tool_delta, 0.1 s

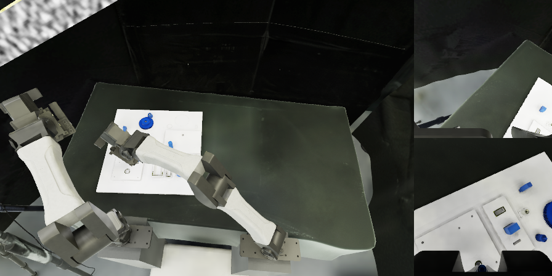R -252 843 406, -39 84 38, 50 -15 85, 10. L -453 665 392, -44 68 59, 80 -1 60, 72. Camera 899, 2 86 51, 100 -3 0

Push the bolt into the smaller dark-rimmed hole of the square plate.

R496499502500499501490 L500500500500500500502
